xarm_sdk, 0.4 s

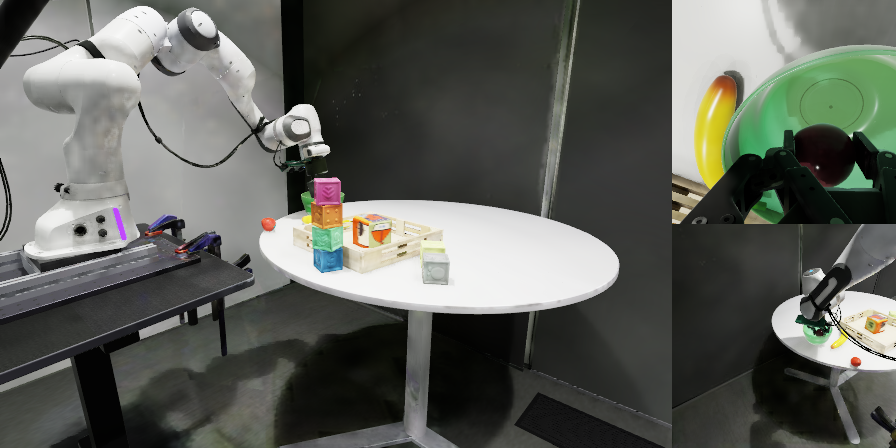R 690 -19 44, 3 -27 -96, 94 34 -7, 53. Camera -281 -1018 355, 69 67 -26, 70 -72 0
arm.set_servo_cartesian([690.2, -18.9, 44.1, -175.9, 15.1, 111.3])
arm.set_gripper_position(509)

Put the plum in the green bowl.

arm.set_servo_cartesian([695.5, -19.0, 36.8, -176.2, 14.7, 110.7])
arm.set_gripper_position(125)
